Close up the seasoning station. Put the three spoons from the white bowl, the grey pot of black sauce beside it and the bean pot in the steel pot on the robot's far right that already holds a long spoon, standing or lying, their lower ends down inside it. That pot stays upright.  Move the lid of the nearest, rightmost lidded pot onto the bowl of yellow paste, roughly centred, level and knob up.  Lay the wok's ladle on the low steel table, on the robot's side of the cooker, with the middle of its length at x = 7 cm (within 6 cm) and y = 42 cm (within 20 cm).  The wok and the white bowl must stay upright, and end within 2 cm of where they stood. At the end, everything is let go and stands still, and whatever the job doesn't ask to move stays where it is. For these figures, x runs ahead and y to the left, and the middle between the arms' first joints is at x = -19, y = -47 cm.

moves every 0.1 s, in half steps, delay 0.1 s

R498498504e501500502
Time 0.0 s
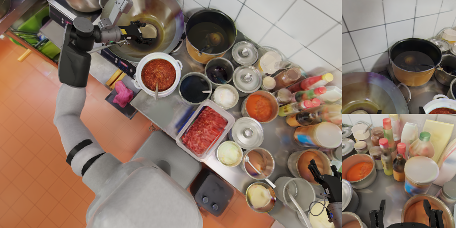C581 R642678234520557580596503473070e573682143 L479677366572557540548501412071e401680276

R493494513499496498500e505496504
R485488527499490496500e512492506
R478482540498486491500e517488509
R469476552497482490500e524484512
R461472560497478487500e528478514
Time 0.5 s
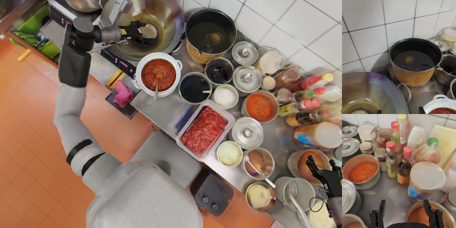C581 R637675241516557580598498482070e576680144 L479677366572557540548501412071e401680276

R456470564495476484500e532474516
R449472565494474482500e535470516
R443470564493472480500e538464516
R441476561490470480500e538458516
R439480555490470480500e538454514
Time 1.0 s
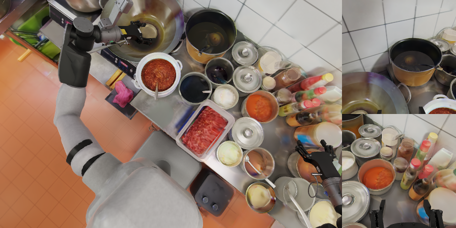C581 R624669257505561579598483506070e584672147 L479677366572557540548501412071e401680276

R437486546489470479500e536450510
R440494536486472478500e533446507
R445500527483472478500e532444506
R453508514483474478500e527442502
R458514502481478479500e521440494
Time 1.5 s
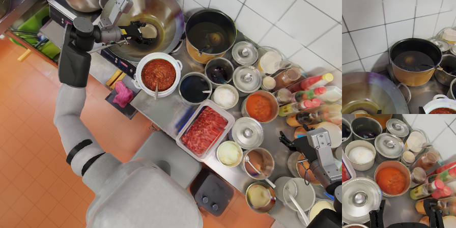C581 R610669265498569572590470531070e591661149 L479677366572557540548501412071e401680276

R465524491481480482500e517440489
R475528481482482483500e511440484
R484534469481486485500e507442480
R492536460480488487500e503446478
R497536454480492490500e498450474
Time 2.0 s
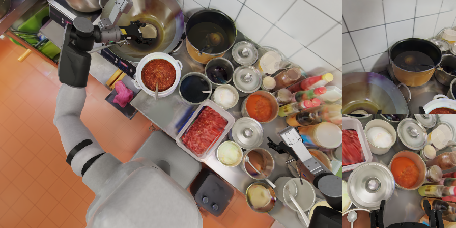C581 R602677261497581558579466551070e594647146 L479677366572557540548501412071e401680276

R500538447481496495500e494456472
R502536443484496495500e488462469
R503536442486498498500e486466465
R500536442487500503500e483472465
R500534442488502504500e482478466
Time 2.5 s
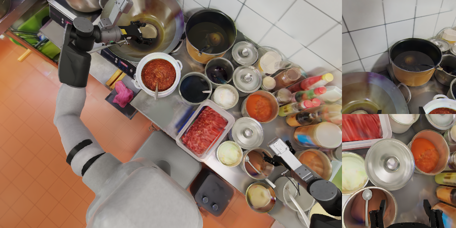C581 R601689245497590544576474560070e592637137 L479677366572557540548501412071e401680276

R497532444491502505500e480484467
R494530449492502506500e480490467
R489530453493504508500e481494472
R485528458495504509500e481496472
R486526463496502508500e482500476
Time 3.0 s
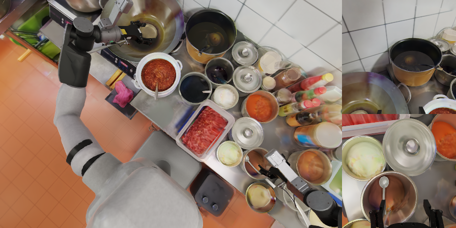C581 R599696234493592538578482560070e588634130 L479677366572557540548501412071e401680276

R486524468497502510500e484502479
R487518477499502508500e487506483
R491512485501502504500e489506486
R493504490502502503500e491506489
R495502496e495504494
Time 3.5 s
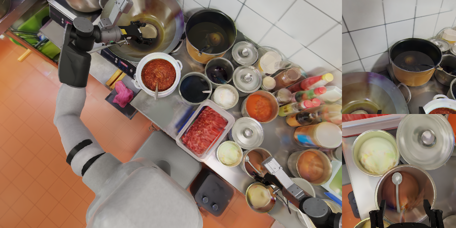C581 R596702227487592537580488559070e584634126 L479677366572557540548501412071e401680276

Re500502500
hold
hold
hold
hold
R499502498496500501460
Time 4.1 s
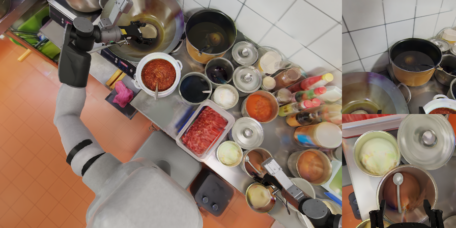C581 R596702227486592537580488558070e584634126 L479677366572557540548501412071e401680276

R497506500491498502460
R498514504482496506461
R496522505473494508480
R493536508465492510491
R489548509459490512500
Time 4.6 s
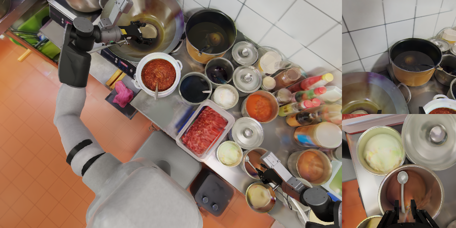C581 R595705227481596522579501562020e590634134 L479677366572557540548501412071e401680276

R492562506472492509500
R495568504486496505500
R496570495492500503500
R496566498
R496548495
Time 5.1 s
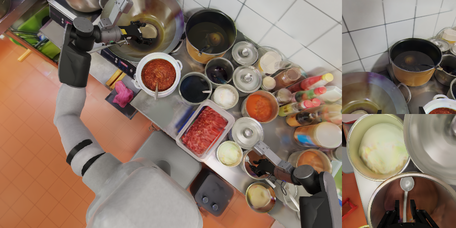C581 R594720229476597506576515564019e597634148 L479677366572557540548501412071e401680276

R496530495e503494510
R498514497500500500481e503488508
R503502500499500498481
R499500498497500500491
R500500500500500500494
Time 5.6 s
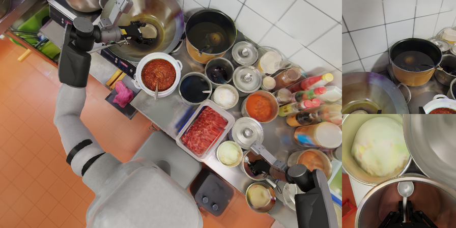C581 R593725228476597505576516563007e598634150 L479677366572557540548501412071e401680276

R502500499500500500494
R500500497498500501494
hold
hold
hold
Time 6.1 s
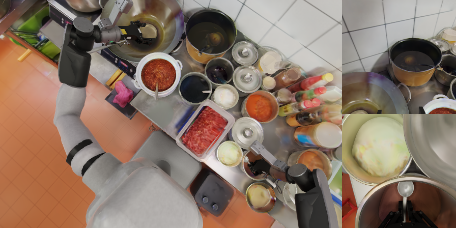C581 R593725228475597505576516563007e597634150 L479677366572557540548501412071e401680276

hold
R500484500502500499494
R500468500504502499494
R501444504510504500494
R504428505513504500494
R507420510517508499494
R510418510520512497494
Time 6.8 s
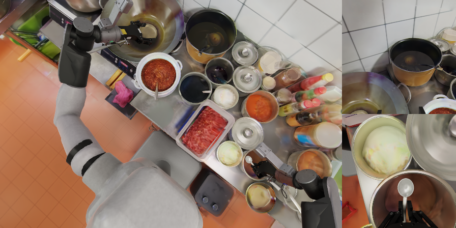C581 R594714228475596511577513562007e595633144 L479677366572557540548501412071e401680276

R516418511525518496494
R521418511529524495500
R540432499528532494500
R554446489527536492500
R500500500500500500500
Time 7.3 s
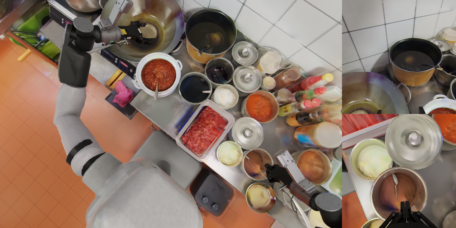C581 R602695229487591539590495542000e587634130 L479677366572557540548501412071e401680276

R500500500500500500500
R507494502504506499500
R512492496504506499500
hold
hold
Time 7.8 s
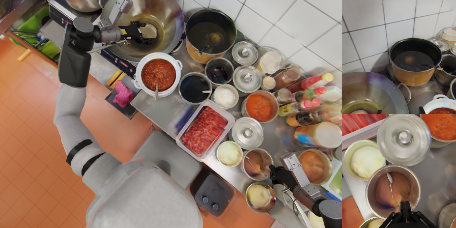C581 R602695229486591539590495542000e586634128 L479677366572557540548501412071e401680276

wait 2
R488512501493496498519
R477526503485490494519
R461550505477480493515
R452566507470476490500
R460578503474480492500
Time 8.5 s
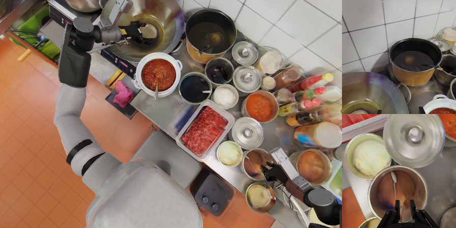C581 R598701230489596527586496550018e589633133 L479677366572557540548501412071e401680276

R470580503482484496500
R486578498489492499500
R495572496494496499500
R498552494
R495534494
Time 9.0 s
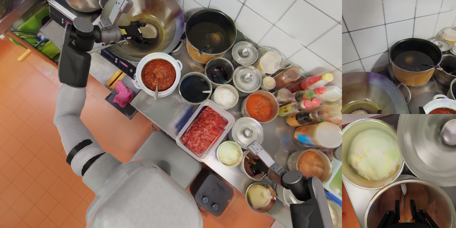C581 R593719231490598516581498559018e595633143 L479677366572557540548501412071e401680276

R498518497
R498508497
hold
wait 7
R502506499
R502510499498500501500
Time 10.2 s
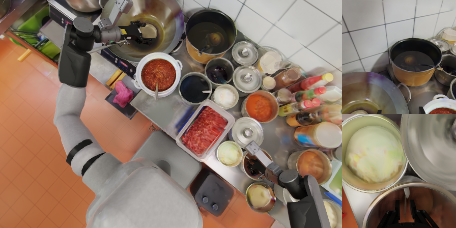C581 R593722231490598515581499559018e595634144 L479677366572557540548501412071e401680276

R502512499
R500510500
R500512500
R500510500
R500510500
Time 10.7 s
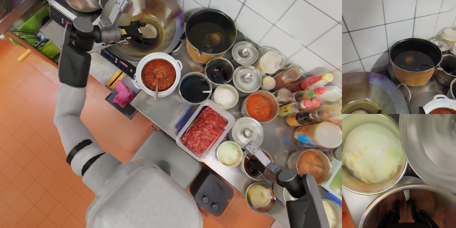C581 R593725231490598514581500558018e596634145 L479677366572557540548501412071e401680276

R498510501
R497506500498500501492
R500500500500500500492
R500500500500500500495
hold
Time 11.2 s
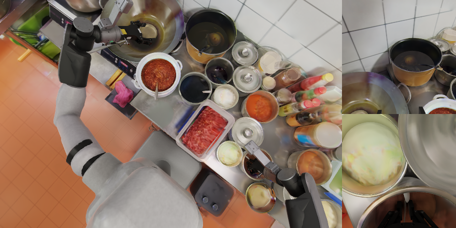C581 R593726231490598514581500558012e596634146 L479677366572557540548501412071e401680276

hold
hold
R500500500500500500489
R500500500500500500489
hold
hold
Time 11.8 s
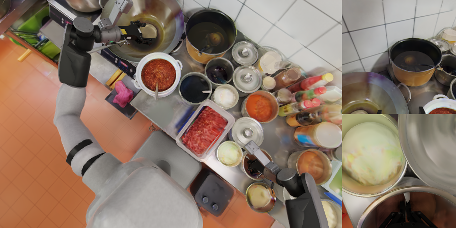C581 R593726231490598514581500558002e596634146 L479677366572557540548501412071e401680276

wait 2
R501490502
R501482502
R505460506506500501499
R505444506507500502498
R509432508508500501499
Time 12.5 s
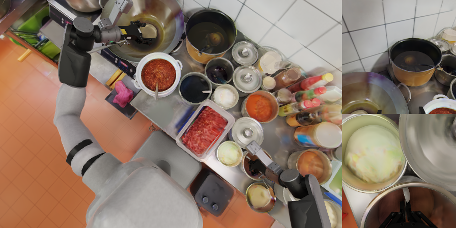C581 R593720231488598515581501558002e595633144 L479677366572557540548501412071e401680276

R509430508510500503499
R509426508512504503499
R509424508514506505499
R506418511518512504499
R508416514521520504499
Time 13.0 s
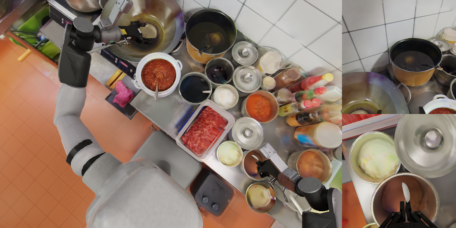C581 R594704232485596524583499556002e592632137 L479677366572557540548501412071e401680276

R538436491520528503499
R570458466516532501499
R587480449510534500499
R589494442506530498499
R591504438503528498499
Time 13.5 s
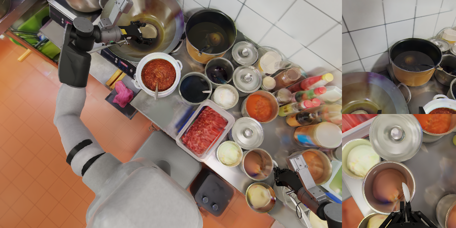C581 R607693226491592539594495533002e584635126 L479677366572557540548501412071e401680276

R591508435502528499499
R590516433499528498499
R589520432496526498499
R582528429492524499499
R578534427490524500499
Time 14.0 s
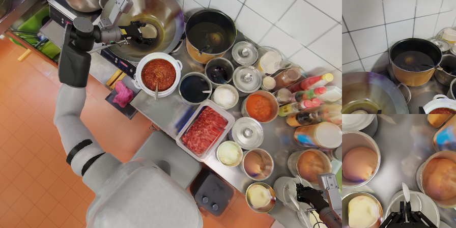C581 R632697208504593538599492509002e580636121 L479677366572557540548501412071e401680276

R554532443488518501499
R534528459488512501499
R512516483494504502499
R504506492
R500502500
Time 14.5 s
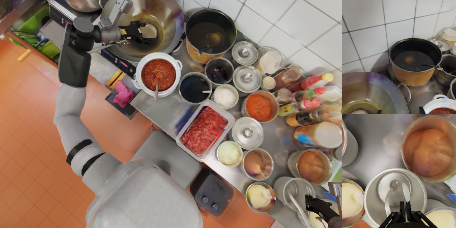C581 R640702199506595531600493500002e580636122 L479677366572557540548501412071e401680276

hold
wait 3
R497516502491502502499
R495532504482504503499
R496556508472502506499
R496570508466502508499
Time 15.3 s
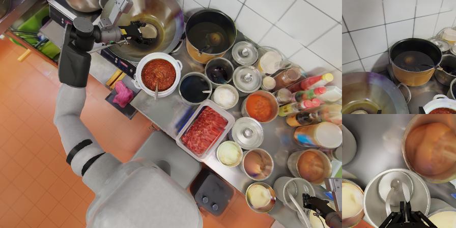C581 R640708200504598520600496498002e584635127 L479677366572557540548501412071e401680276

R499574506470502508499
R504570502478502504499
R505552496485502504499
R503534498491500502499
R504514499496500501514
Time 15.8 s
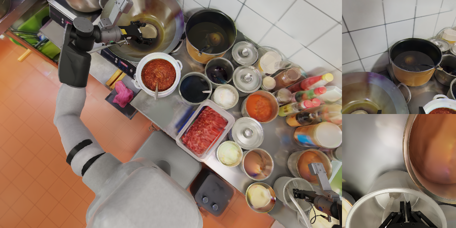C581 R641722200500600503600500497002e592634138 L479677366572557540548501412071e401680276

R500504500498500501512
R502502499500500500508
hold
hold
hold
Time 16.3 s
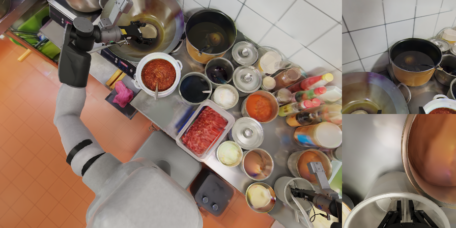C581 R641723200500600502600500497013e592634138 L479677366572557540548501412071e401680276

R499480498504500499500
R499460498512500499500
R500424507524498495500
R500402513531496494500
R492392526537492492507
R486394534540488487507
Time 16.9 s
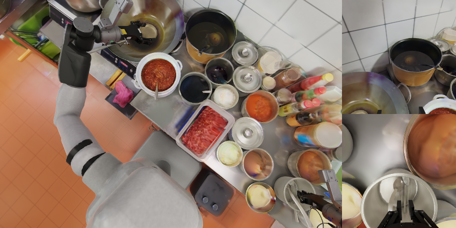C581 R640709201502598518600498499014e587634130 L479677366572557540548501412071e401680276

R459420565538478491510
R439446588535470493507
R421470604527466499505
R412486606522466503500
R405494613518464504500
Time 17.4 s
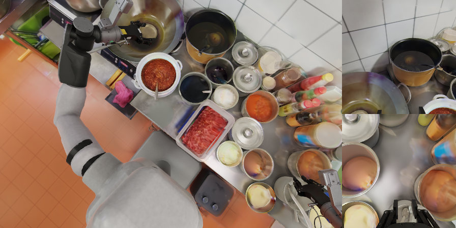C581 R624694224496587549597491523025e583635126 L479677366572557540548501412071e401680276

R405498613514464505500
R404502614508464501500
R402502616506466498500
R398502616503466498500
R399502615499466496500
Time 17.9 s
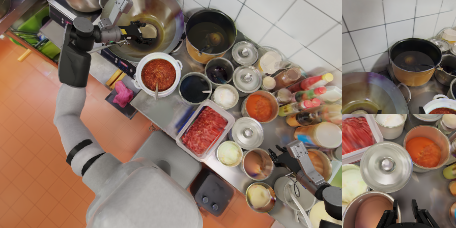C581 R603693250482583553588489547025e592632139 L479677366572557540548501412071e401680276

R399500618497466492500
R402498618495468491500
R399498618494468489500
R399500618493470488500
R398506614492470486500
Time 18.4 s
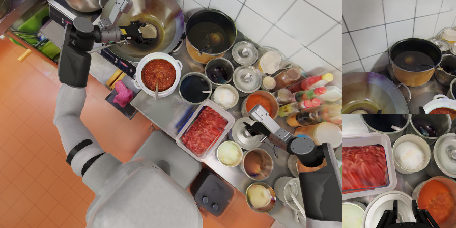C581 R577694282475587542569486571025e599626174 L479677366572557540548501412071e401680276

R397512609492470486500
R400518600491472485500
R402524593488474484500
R405530580488478484500
R411534574488480484500
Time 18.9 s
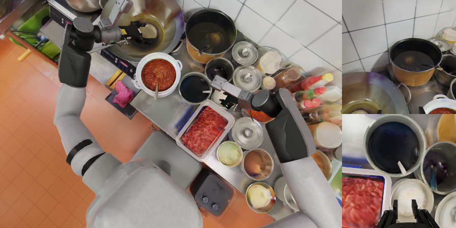C581 R553699306479594528549485586025e590623209 L479677366572557540548501412071e401680276

R432530552490484487500
R451522535494488492500
R477510515498496497500
R491502505
hold
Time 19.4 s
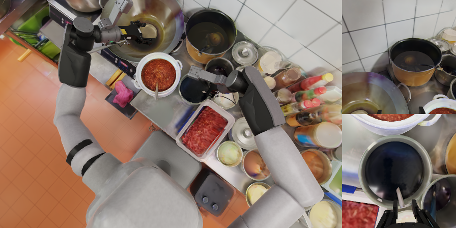C581 R543704314483596522542487590025e579624224 L479677366572557540548501412071e401680276

hold
hold
R496514495501506492500
R494530492502512483500
R487552493500508487500
R487566500500506490500
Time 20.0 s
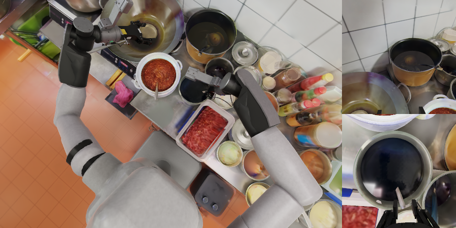C581 R544708314491597524546482587025e578625225 L479677366572557540548501412071e401680276

R491554502499504496500
R493534500
R500514503
R500504500
hold
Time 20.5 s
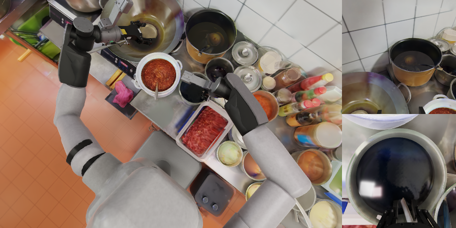C581 R542717314495597524548481586025e576630227 L479677366572557540548501412071e401680276

hold
R501500502500498500475
R501500502500498500475
R501500502499500498486
hold
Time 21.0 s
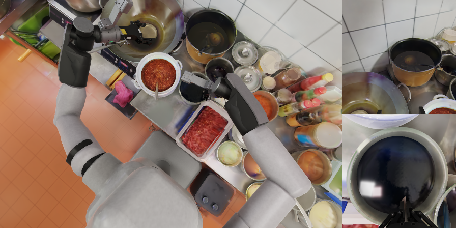C581 R542717314495597524547482586003e576630227 L479677366572557540548501412071e401680276

hold
hold
hold
R503484498504500505497
R505468496505500509497
R510442490508502514497
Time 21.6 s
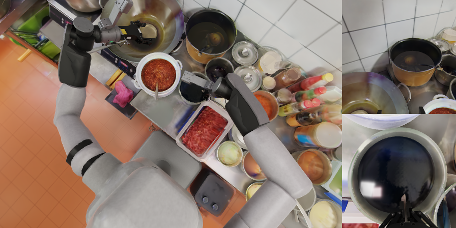C581 R542715313493597524547482586003e578630226 L479677366572557540548501412071e401680276

R508424484511502517497
R510414477512502519497
R506410472510504520497
R517416457511506521497
R529420445514506522497
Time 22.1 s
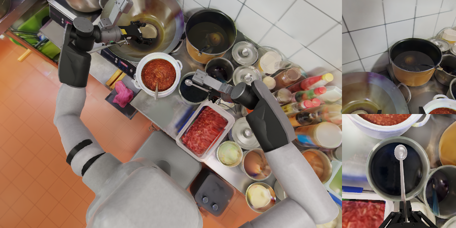C581 R544697307478592532552483584003e589625211 L479677366572557540548501412071e401680276

R555448430513510520497
R573468421515512519497
R586494411512512519497
R592506409511514517497
R598516407509514515497
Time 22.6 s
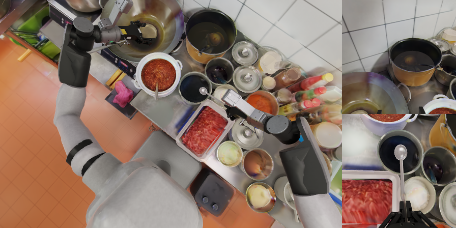C581 R562687287466582547563483576003e600628178 L479677366572557540548501412071e401680276

R598522404508514514497
R601524402506514511497
R602520399505514506497
R602516396503514500497
R601514392502514496497
